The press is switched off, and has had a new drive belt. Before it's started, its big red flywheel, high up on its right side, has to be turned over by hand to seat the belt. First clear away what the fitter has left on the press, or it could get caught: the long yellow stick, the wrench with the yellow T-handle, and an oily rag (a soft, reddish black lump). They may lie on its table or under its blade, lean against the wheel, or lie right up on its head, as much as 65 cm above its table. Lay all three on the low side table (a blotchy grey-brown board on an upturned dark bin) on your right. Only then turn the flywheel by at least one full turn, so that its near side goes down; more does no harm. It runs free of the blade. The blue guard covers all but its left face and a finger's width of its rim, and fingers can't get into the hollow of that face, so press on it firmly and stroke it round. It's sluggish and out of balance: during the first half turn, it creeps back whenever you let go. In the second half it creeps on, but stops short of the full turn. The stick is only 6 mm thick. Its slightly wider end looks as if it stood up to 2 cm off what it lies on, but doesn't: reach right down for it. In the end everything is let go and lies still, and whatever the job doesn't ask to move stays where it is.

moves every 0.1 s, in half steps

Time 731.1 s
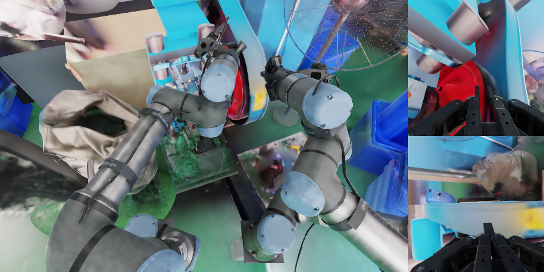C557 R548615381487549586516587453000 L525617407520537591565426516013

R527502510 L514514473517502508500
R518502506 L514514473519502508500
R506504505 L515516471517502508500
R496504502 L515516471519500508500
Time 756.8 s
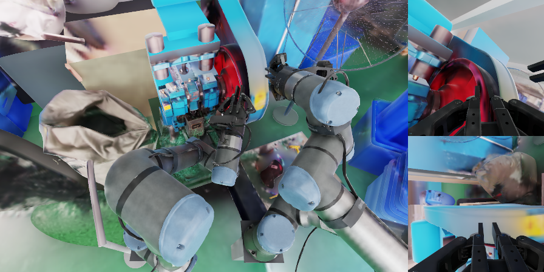C557 R551614381488549586517586453022 L532631381520469593583455467012

R503478490500500500540 L493494487
R503478490500500500540 L495486486500500500540
R505478490500500500540 L493478483500500500540
R503486494500500500532 L497482486500500500540
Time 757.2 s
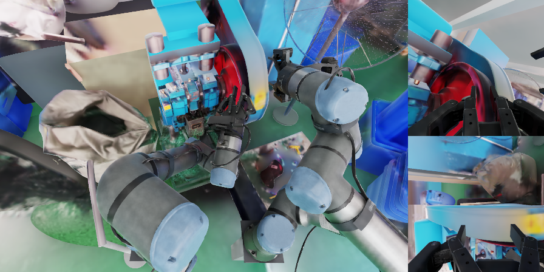C557 R552610380488550586517586453076 L531628379520469593583454467030

R503486494500500500519 L495482486500500500531
R503484494502500500505 L495482486500500500520
R503484494 L495482488500500500508
R503486494 L497484488
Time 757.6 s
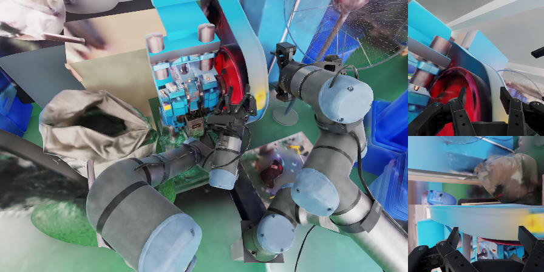C557 R552608379488549586517587453088 L530625377520469593583454467055

R503484492 L495482488
R503486494 L495482488
R503484494 L495482488
R505484492 L497482486
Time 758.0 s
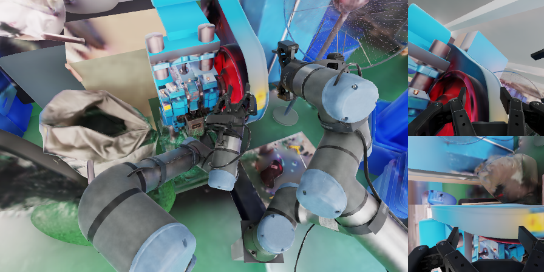C557 R552606378488549586517587453088 L529621375520469593583454467055

R503484494 L497482488
R502492496 L499492494
R500498500
hold
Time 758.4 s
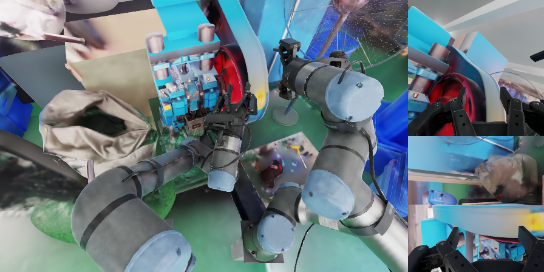C557 R553604377488549586517587453088 L529620373520469593583454467055

hold
hold
hold
hold
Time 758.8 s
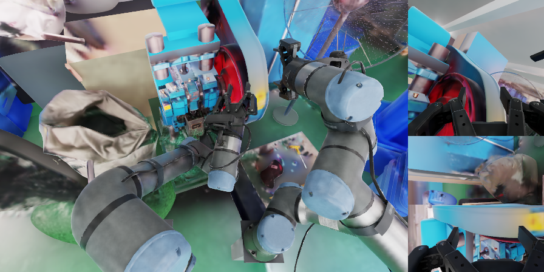C557 R553604377488549586517587453088 L529620373520469593583454467055

hold
hold
hold
hold
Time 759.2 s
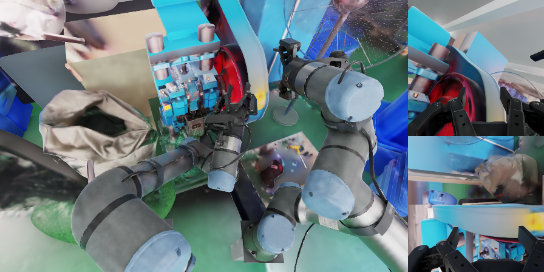C557 R553604377488549586517587453088 L529620373520469593583454467055

hold
hold
hold
hold
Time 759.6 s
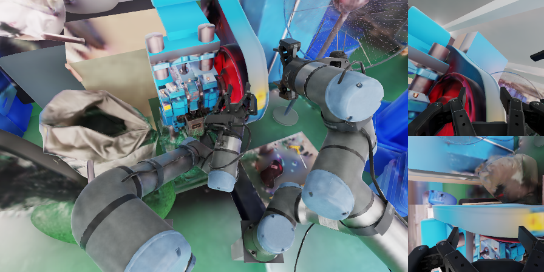C557 R553604377488549586517587453088 L529620373520469593583454467055

done
